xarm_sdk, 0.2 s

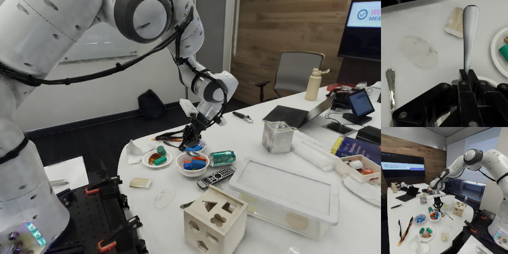R 500 170 161, -56 16 -81, 27 96 0, 7. Camera 136 -521 646, 45 77 -45, 86 -51 -1
arm.set_servo_cartesian([500.1, 170.2, 161.3, 179.9, -35.6, 164.3])
arm.set_gripper_position(65)

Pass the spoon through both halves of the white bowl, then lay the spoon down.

arm.set_servo_cartesian([515.3, 163.9, 140.9, 180.9, -35.2, 163.9])
arm.set_gripper_position(4)
